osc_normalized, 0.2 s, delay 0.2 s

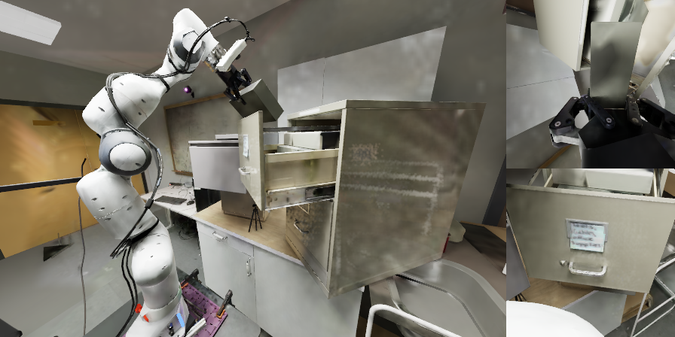R 442 -126 841, 66 -31 -68, -61 31 -73, 56. Camera -182 -539 686, 82 53 -23, 53 -84 -4

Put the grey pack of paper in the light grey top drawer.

[0.059, 0.163, -0.005, -0.006, -0.002, 0.118, 0.59]
